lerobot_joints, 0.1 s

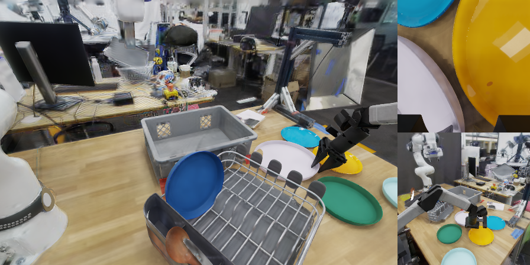R joints -23 150 115 -45 -26 29, 481 -102 19, 31 34 -89, -69 -56 -46, 29. Camera 158 539 531, 77 -34 -54, -40 -92 2
{"j1.pos": -22.9, "j2.pos": 150.3, "j3.pos": 115.4, "j4.pos": -45.3, "j5.pos": -25.6, "j6.pos": 29.1, "grip.pos": 39}

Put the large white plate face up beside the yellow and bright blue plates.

{"j1.pos": -22.7, "j2.pos": 150.1, "j3.pos": 116.8, "j4.pos": -47.2, "j5.pos": -24.8, "j6.pos": 29.0, "grip.pos": 40}
